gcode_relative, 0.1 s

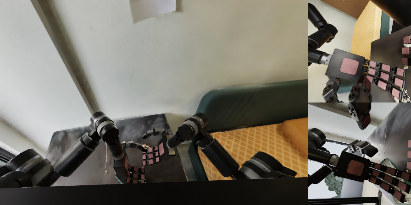R 459 48 210, 78 55 -31, -59 46 -66, 117, tips -37 84 168, 71 208 224, 68 235 199, 65 257 170. L 388 39 182, 72 -34 -61, 70 40 60, 117, tips -34 -91 164, 56 -219 212, 51 -241 183, 49 -259 151. Base. Camera 104 1 924, 69 -3 -73, -3 -100 1

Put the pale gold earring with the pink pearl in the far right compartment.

T1 G91 G1 X-3.7 Y2.0 Z-0.5
T2 G91 G1 X-3.5 Y2.1 Z0.4 A0.0 B0.0 C0.0 S117.5
